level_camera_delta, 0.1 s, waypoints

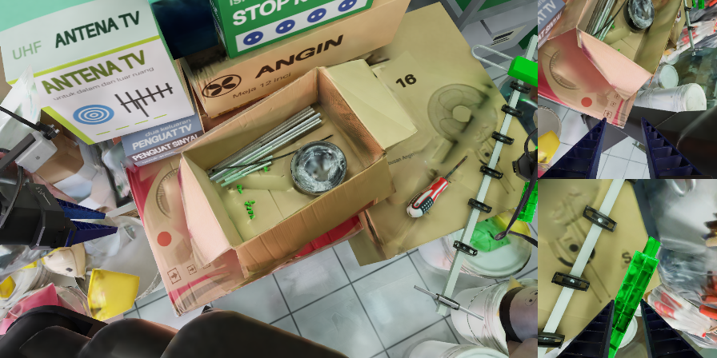R 565 692 217, 35 92 19, 93 -36 2, 34. L -253 525 87, 63 77 9, 68 -49 -54, 45. Camera 764, 0 96 28, 100 0 0

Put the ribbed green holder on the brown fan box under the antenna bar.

R500507501501499500489 L499499500500499500499
